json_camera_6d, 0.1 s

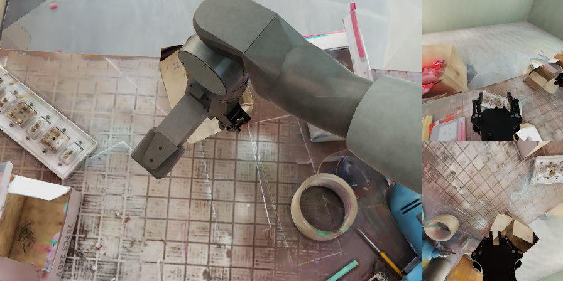R 11 -33 898, -1 26 97, -74 -65 17, 14. L -326 -105 809, 30 -56 77, 94 32 -13, 70. Camera 949, 0 -31 -95
{"right": {"position": [0.011, -0.033, 0.898], "rotation": [-0.675, 0.711, -0.196, -0.738, -0.653, 0.169], "gripper": 0.014}, "left": {"position": [-0.326, -0.105, 0.809], "rotation": [0.174, -0.762, -0.624, 0.938, 0.321, -0.130], "gripper": 0.070}}

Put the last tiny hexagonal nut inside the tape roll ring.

{"right": {"position": [0.011, 0.003, 0.893], "rotation": [-0.662, 0.719, -0.210, -0.749, -0.638, 0.178], "gripper": 0.013}, "left": {"position": [-0.326, -0.105, 0.809], "rotation": [0.174, -0.762, -0.624, 0.938, 0.321, -0.130], "gripper": 0.070}}
